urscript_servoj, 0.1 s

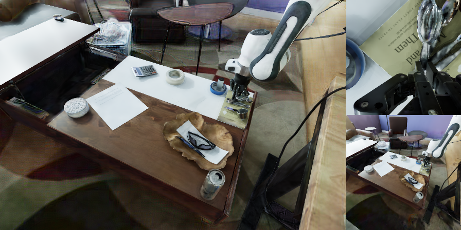R joints -33 71 2 -105 -27 175 -63, 449 -231 58, -3 0 -100, -83 55 2, 12. Camera 327 507 696, 37 -53 -76, -80 -60 3
servoj([-0.5717, 1.2393, 0.0376, -1.8295, -0.4755, 3.0542, -1.0926])
rq_move(219)

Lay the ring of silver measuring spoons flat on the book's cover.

servoj([-0.5740, 1.2404, 0.0373, -1.8396, -0.4716, 3.0828, -1.0816])
rq_move(145)
